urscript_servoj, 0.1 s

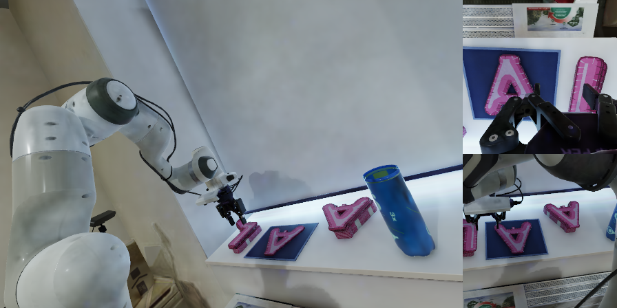R joints 21 19 8 -119 -5 139 25, 513 290 133, 0 -1 -100, -12 99 -1, 67. Camera 39 -464 421, 63 78 -2, 69 -57 -45
servoj([0.3715, 0.3371, 0.1477, -2.0784, -0.0903, 2.4235, 0.4331])
rq_move(61)

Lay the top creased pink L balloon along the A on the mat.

servoj([0.4234, 0.3471, 0.1607, -1.9694, -0.0904, 2.3235, 0.5082])
rq_move(62)
